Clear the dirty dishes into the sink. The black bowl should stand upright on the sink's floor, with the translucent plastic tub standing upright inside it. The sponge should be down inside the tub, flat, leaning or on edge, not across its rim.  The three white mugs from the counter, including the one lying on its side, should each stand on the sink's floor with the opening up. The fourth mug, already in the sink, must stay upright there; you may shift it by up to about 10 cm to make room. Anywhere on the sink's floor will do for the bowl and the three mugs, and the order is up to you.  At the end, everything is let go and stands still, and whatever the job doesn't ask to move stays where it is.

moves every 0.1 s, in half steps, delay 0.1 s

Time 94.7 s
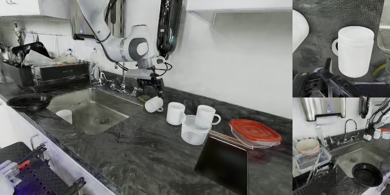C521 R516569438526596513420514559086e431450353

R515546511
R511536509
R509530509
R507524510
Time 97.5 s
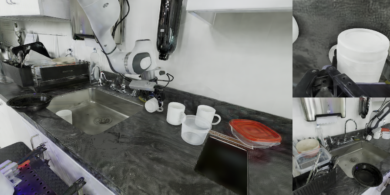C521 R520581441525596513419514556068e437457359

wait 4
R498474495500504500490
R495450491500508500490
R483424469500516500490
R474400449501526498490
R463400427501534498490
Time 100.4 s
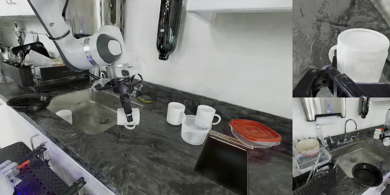C521 R489575387525596488480517596068e415436327

R497510497507510494490
R501510503507508494490
R504512506507506494490
R506516507507506494490
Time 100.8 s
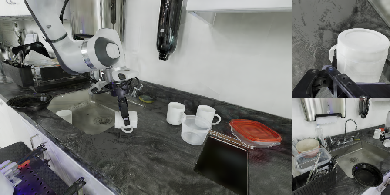C521 R488577385525596488483517597068e415436327

R506518507507506494490
R507520505507506494490
R506516507507504494490
R506510507507504494490
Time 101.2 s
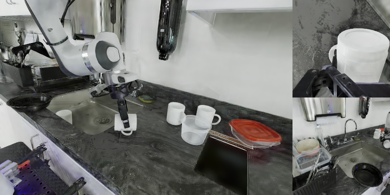C521 R487580385524596487484517597068e417437329

R508504508507504494490
R506500507507504494490
R506500507507502494490
R506500507507502494490
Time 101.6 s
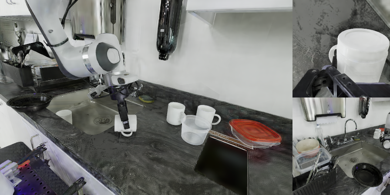C521 R488581385525596488485516597068e417437329

R505500504506502496490
hold
hold
hold
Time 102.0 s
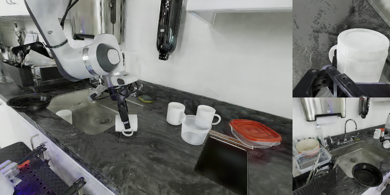C521 R488581386527596490486514598068e417437329

hold
R497500501500500500518
R497500501500500500518
R497500501500500500518
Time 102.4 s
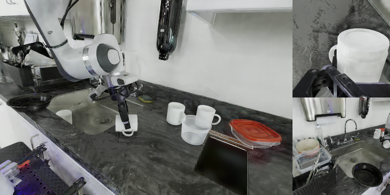C521 R489581386527596490486514598071e417437329

R497500501498500499512
hold
hold
hold
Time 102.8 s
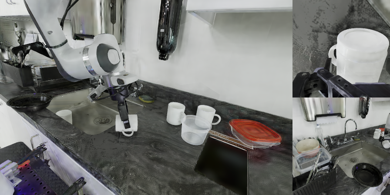C521 R489581386527596491486514598086e417437329

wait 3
R500500496
R500500496
R500500496495504515500
R501500498493506530500
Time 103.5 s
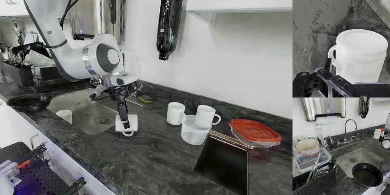C521 R488581386527596490487514598086e417437330

R501498503491506544500
R507496510491504551500
R509500515492504553500
R512504518492502553500
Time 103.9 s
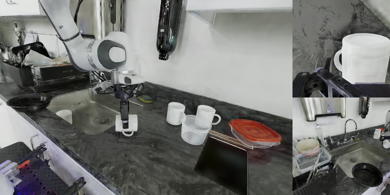C521 R486580384507598484490517598086e418438331

R514508517494502554500
R517512516495504557500
R516512518496504557500
R517512521498504558500
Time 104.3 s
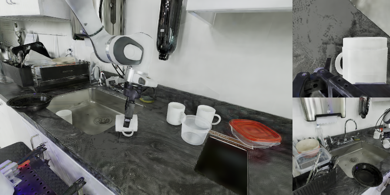C521 R486579383480596479490520598086e424441338

R515512524499504556500
R515514526501504557500
R515514526503504558500
R516514529505506559500
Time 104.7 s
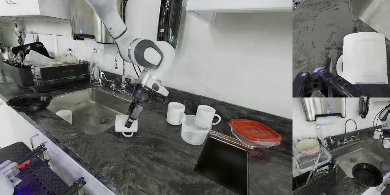C521 R486578383455586476489521597086e434448347

R516514529507506558500
R518514530509506559500
R518516530510504542500
R518516530512502527500
